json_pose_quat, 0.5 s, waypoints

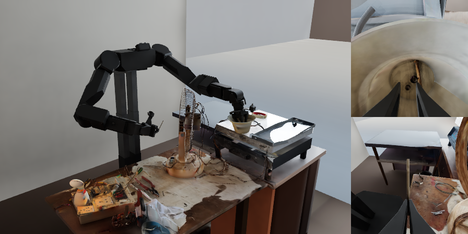R 310 -69 171, -17 92 -35, 98 18 -1, 3. L 695 234 237, 33 2 -95, 2 -100 -1, 23. Camera 1717 -1164 904, -70 62 -34, 66 75 0
{"right": {"position": [0.310, -0.069, 0.171], "rotation": [0.442, -0.526, -0.629, -0.363], "gripper": 0.003}, "left": {"position": [0.695, 0.234, 0.237], "rotation": [0.008, -0.986, -0.007, -0.165], "gripper": 0.023}}

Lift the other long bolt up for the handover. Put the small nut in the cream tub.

{"right": {"position": [0.311, -0.068, 0.174], "rotation": [0.441, -0.524, -0.631, -0.364], "gripper": 0.000}, "left": {"position": [0.699, 0.229, 0.248], "rotation": [0.004, -0.985, -0.004, -0.172], "gripper": 0.024}}
